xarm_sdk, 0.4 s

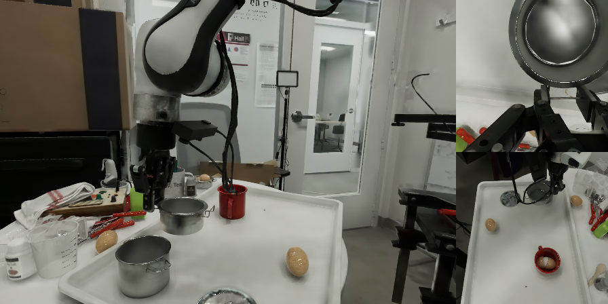R 681 101 133, 4 6 -100, -15 99 5, 35. Camera 350 485 331, 39 -90 -18, -92 -40 1
arm.set_servo_cartesian([680.9, 100.9, 132.9, 176.9, 2.6, -171.5])
arm.set_gripper_position(344)

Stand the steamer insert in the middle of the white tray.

arm.set_servo_cartesian([641.5, 38.0, 115.9, 177.6, 1.5, -171.4])
arm.set_gripper_position(0)
